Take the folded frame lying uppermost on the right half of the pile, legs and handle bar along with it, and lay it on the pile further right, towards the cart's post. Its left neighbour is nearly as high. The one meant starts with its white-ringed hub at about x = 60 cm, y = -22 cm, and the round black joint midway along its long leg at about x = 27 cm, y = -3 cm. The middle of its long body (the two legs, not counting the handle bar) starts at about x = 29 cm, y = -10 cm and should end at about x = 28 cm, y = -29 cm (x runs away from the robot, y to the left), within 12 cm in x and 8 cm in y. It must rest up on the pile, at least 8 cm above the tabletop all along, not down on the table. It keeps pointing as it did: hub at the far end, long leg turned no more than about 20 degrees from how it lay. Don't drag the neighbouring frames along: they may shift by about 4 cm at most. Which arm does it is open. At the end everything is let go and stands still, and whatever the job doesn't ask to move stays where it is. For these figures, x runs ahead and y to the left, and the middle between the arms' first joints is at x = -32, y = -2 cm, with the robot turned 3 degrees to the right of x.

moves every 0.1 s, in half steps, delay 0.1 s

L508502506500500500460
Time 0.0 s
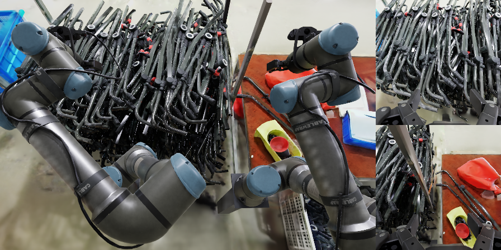C562 R596659394501587549600499500088 L410659392497587549600501504087

L514504511499502502460
L536512529497504503460
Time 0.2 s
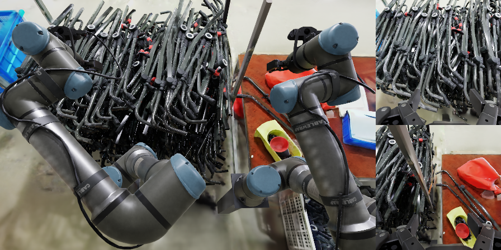C562 R596659394501587549600499500088 L411659393497587549600501504079

L550518540496506505460
L577526560496508505473
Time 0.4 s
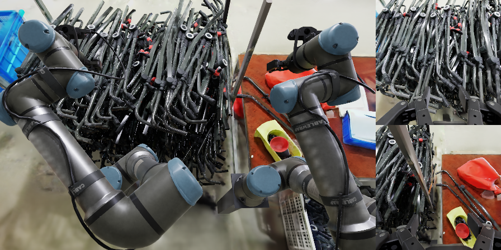C562 R596659394501587549600499500088 L416660396497588548600503502047

L588530569495510506481
L602536580495510506494
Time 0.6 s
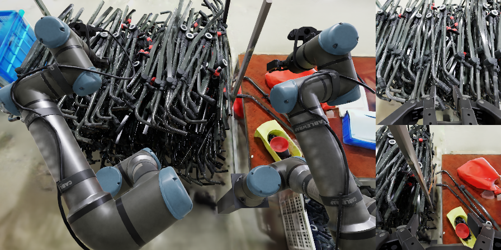C562 R596659394501587549600499500088 L421662401496588547600504500032

L603536583494510508500
L606534586495512509500
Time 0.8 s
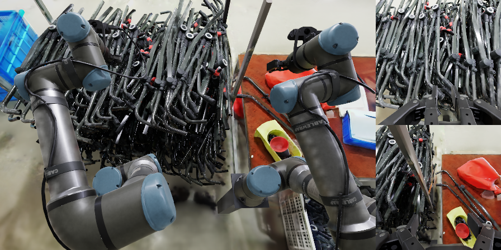C562 R596659394501587549600499500088 L431665408496589545600506497028

L606532586495512509500
L607534584495512509500
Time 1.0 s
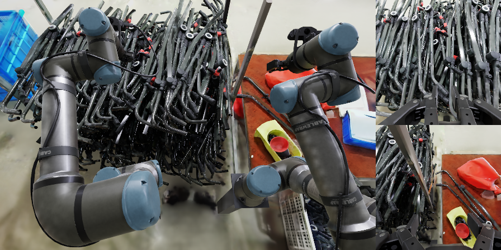C562 R596659394501587549600499500088 L440668416495590544599509493028

L607534584494510508500
L605534583494512508500
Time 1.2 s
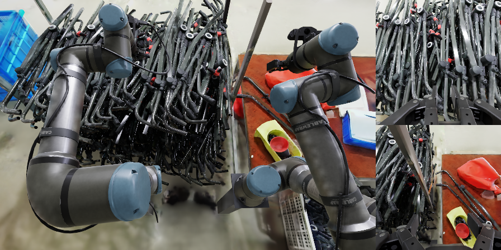C562 R596659394501587549600499500088 L450672423494590543599511489028

L604532584494512508500
L606534586495512509500
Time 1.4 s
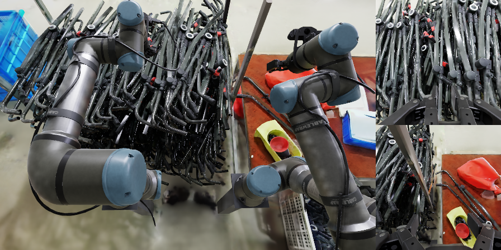C562 R596659394501587549600499500088 L459675431494591541598514485028

L606534586495510509500
L607534584494510508500
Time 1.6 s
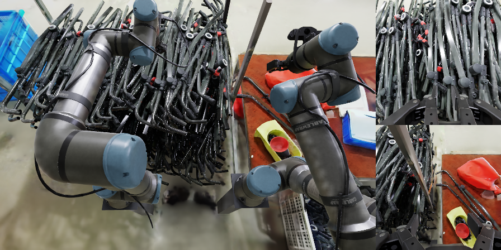C562 R596659394501587549600499500088 L469678439492592540597516481028

L607534584494512508500
L607536584494512508500
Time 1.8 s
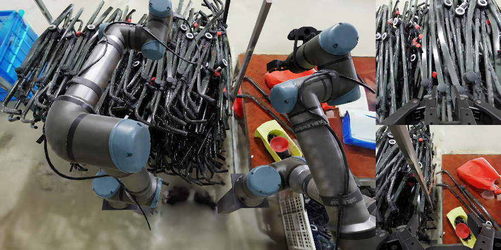C562 R596659394501587549600499500088 L479681446491592538596518478028

L607536584495512509500
L604536584494510508500
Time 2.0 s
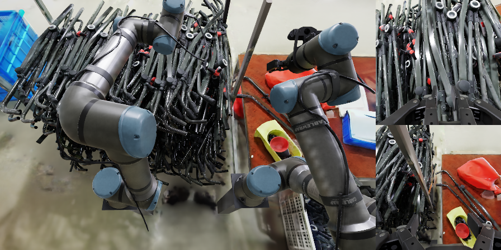C562 R596659394501587549600499500088 L489684454491592537594520474028

L605536583494512508500
L602546580494510508500
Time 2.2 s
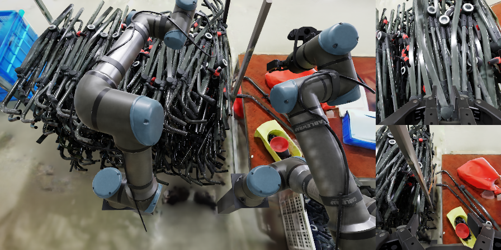C562 R596659394501587549600499500088 L500688464489593535593522469028

L602554578495510509500
L588574569495508506500
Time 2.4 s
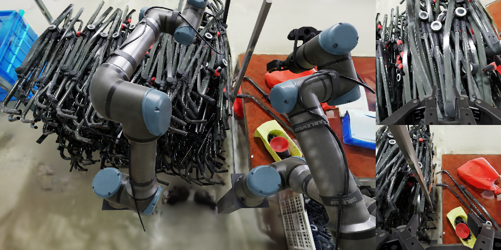C562 R596659394501587549600499500088 L507691469488593534591524467028

L579586561496506505500
L556590543
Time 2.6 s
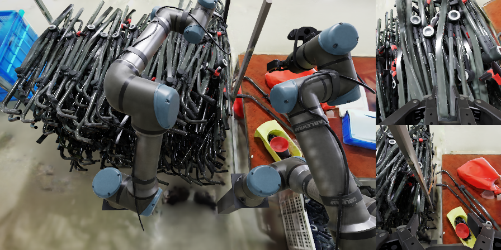C562 R596659394501587549600499500088 L515698475487593533590525464028

L543580530
L521556515
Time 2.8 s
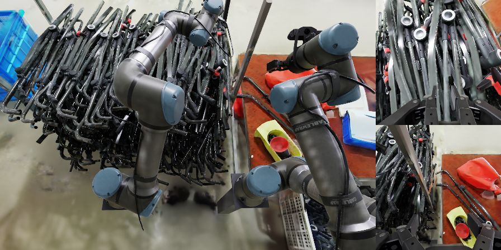C562 R596659394501587549600499500088 L521706479487594533589526463028

L515540510
L505518504
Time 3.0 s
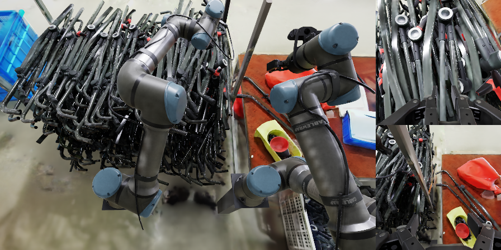C562 R596659394501587549600499500088 L522710480487594533589526463028

L504510501
hold
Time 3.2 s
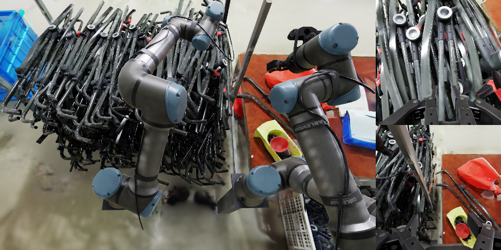C562 R596659394501587549600499500088 L523712481487594533589526463028

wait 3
L497512500
L495522503
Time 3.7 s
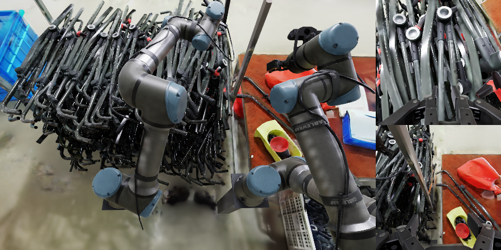C562 R596659394501587549600499500088 L523712481487594533589526463028

L486550504499502502500
L481570508
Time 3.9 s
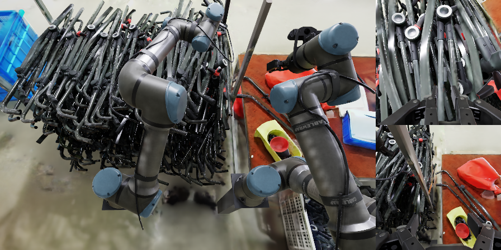C562 R596659394501587549600499500088 L522715481487593533589526463028

L478576505
L481566505
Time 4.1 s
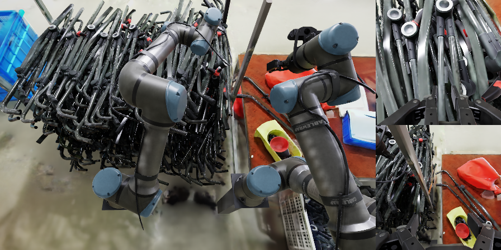C562 R596659394501587549600499500088 L520723482486594533589526462028

L480554502
L480550502
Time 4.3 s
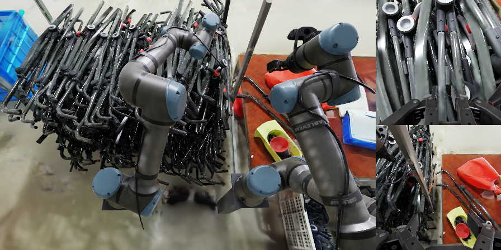C562 R596659394501587549600499500088 L519726482486593533589526462028

L482540501
L484534500
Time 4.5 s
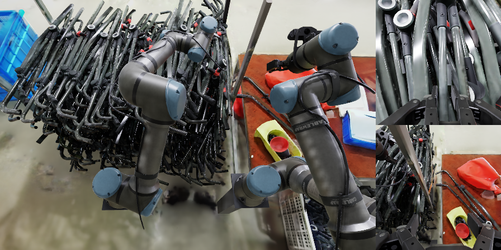C562 R596659394501587549600499500088 L517730482486593533589526462028

L491520498499502502471
L496510499499502502471
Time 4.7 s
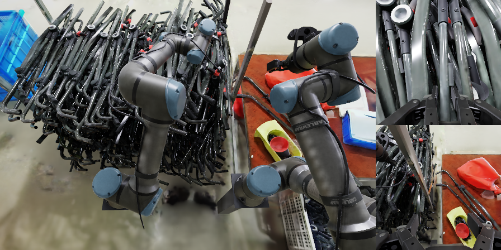C562 R596659394501587549600499500088 L516733482486594533589526462028

L500504500500500500472
L500502500500500500481
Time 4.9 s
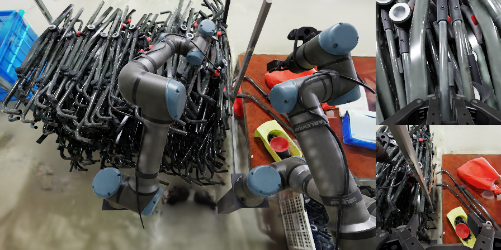C562 R596659394501587549600499500088 L516733482486594533588526462019

L500502500500500500481
L500502500500500500481
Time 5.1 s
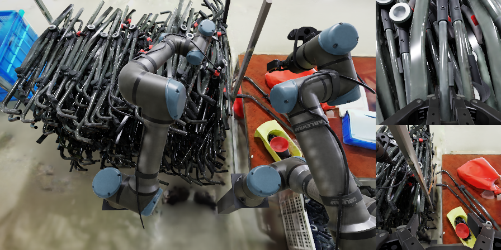C562 R596659394501587549600499500088 L516733482486593533589526462019

hold
L500494500498500499490
L500488500498498496490
L500468500495496491490
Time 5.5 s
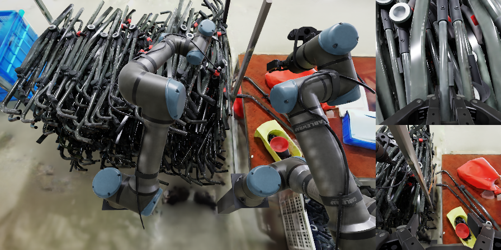C562 R596659394501587549600499500088 L516733482487594532589526462019

L502448501496494486490
L502432501495494483490
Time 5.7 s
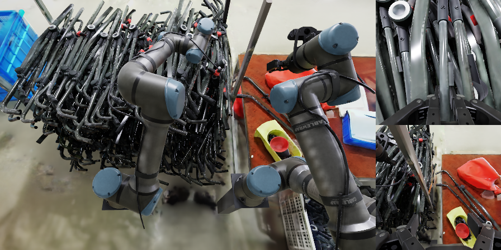C562 R596659394501587549600499500088 L516732482489595530590522463019

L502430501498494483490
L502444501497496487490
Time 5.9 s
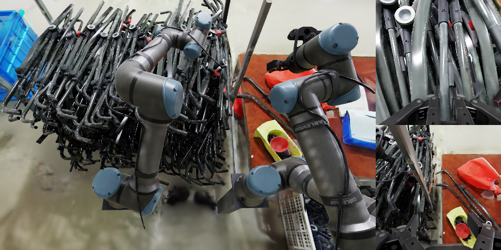C562 R596659394501587549600499500088 L516726482493596528592517464018

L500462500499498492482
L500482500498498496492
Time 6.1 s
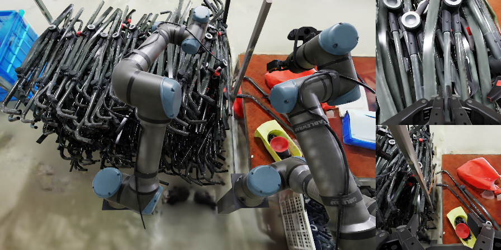C562 R596659394501587549600499500088 L517722482497596528593513465004

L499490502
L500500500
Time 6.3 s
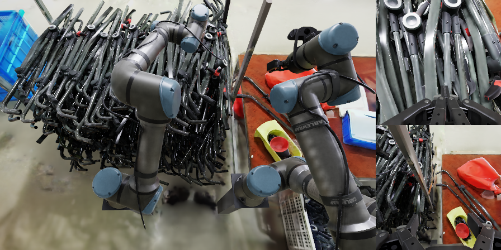C562 R596659394501587549600499500088 L516720482498596527593512466000

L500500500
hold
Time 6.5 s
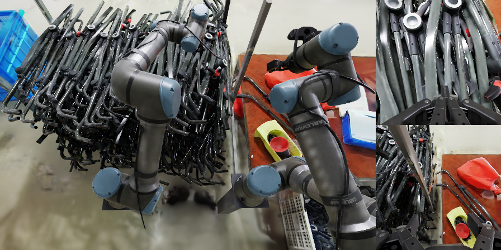C562 R596659394501587549600499500088 L516720482498596527593512466000

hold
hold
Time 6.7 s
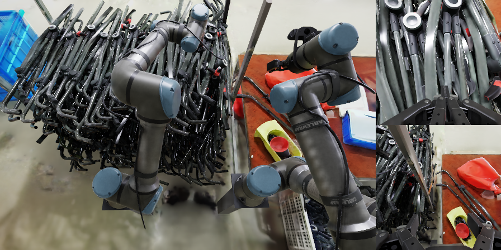C562 R596659394501587549600499500088 L516720482498596527593512466000

hold
L503504500500502503529
L506512499503502505529
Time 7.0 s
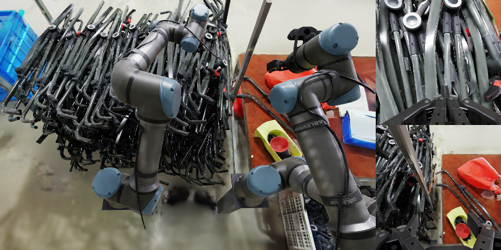C562 R596659394501587549600499500088 L516720482498596527593512466000

L511522499505504509529
L514530499507504511516
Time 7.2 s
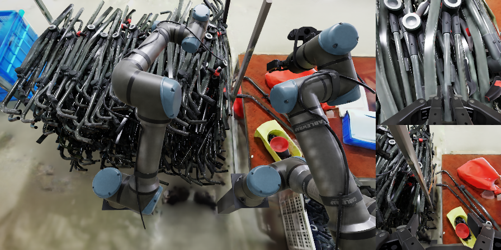C562 R596659394501587549600499500088 L517721482496596528593514465019

L514536499506506512500
L510538498506506512500
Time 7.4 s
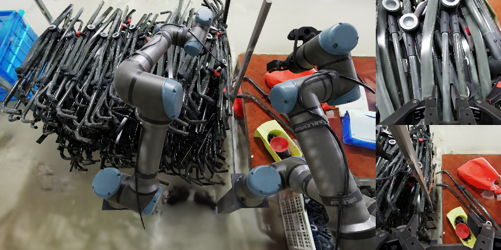C562 R596659394501587549600499500088 L518724482493595530592518464029

L501536498504504508500
L496534499
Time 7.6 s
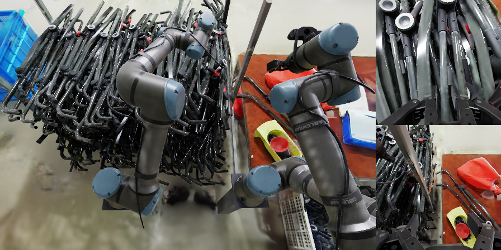C562 R596659394501587549600499500088 L519727482490594532590522463029

L493532499
L490532500
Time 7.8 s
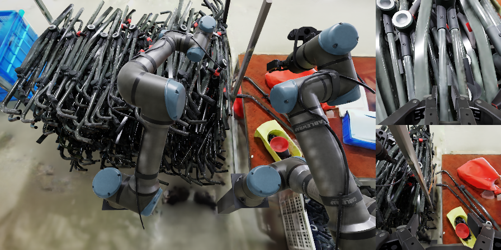C562 R596659394501587549600499500087 L518730482490594533590523463029

L488528498
L488524498
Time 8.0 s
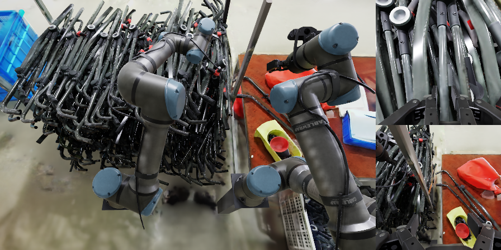C562 R596659394501587549600499500087 L518732482490594533590523463029

L493516499499500502471
L497510500499500502471
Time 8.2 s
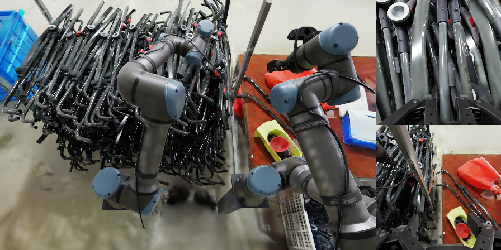C562 R596659394501587549600499500087 L517734482490594533590523463029

L499504502499500502471
L500502500500500500481
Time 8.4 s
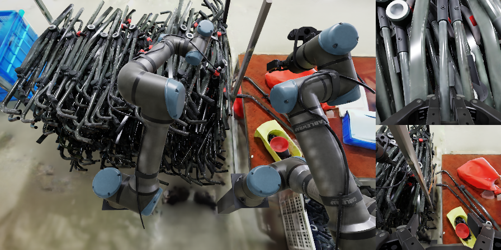C562 R596659394501587549600499500087 L517735482489594532590523463019

L500502500500500500480
L500502500500500500480
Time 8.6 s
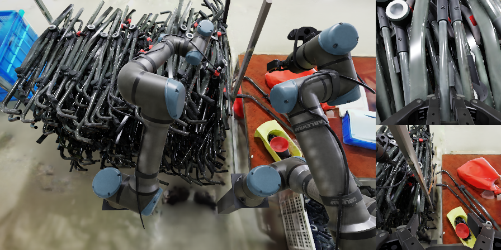C562 R596659394501587549600499500087 L517735482489594532590523463019

hold
L500494500
L500488500500498497490
L500466500498496493490
L500446500497496487490
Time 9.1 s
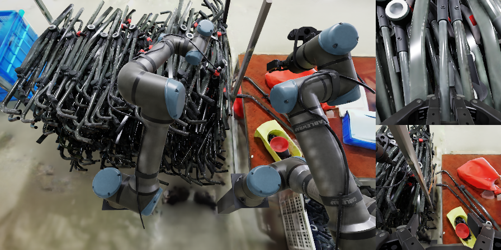C562 R596659394501587549600499500087 L517734481490594531590522463019

L500430503497496487490
L502432501497496487490
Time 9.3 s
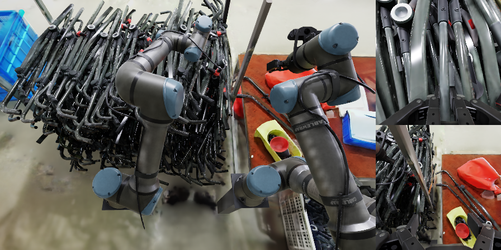C562 R596659394501587549600499500087 L517730481493595530592518464020

L502446504498496490490
L502462501499496492490
